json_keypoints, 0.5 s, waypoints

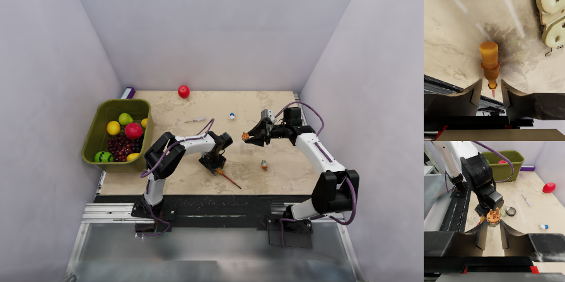R 299 -89 239, -2 98 -19, 100 1 -2, 32. L 227 30 19, -1 1 -100, 82 -57 -2, 42. Camera -163 31 953, 51 4 -86, 9 -100 1
{"right": {"points": [300.9, -206.8, 261.7, 273.0, -89.4, 239.3, 324.7, -88.6, 238.4]}, "left": {"points": [228.5, 29.0, 139.4, 252.6, 12.6, 18.9, 201.7, 48.0, 19.9]}}

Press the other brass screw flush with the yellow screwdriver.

{"right": {"points": [300.8, -206.8, 261.5, 288.8, -89.2, 238.8, 308.8, -88.9, 238.5]}, "left": {"points": [229.1, 28.0, 138.1, 251.9, 12.5, 17.8, 204.3, 45.1, 18.4]}}
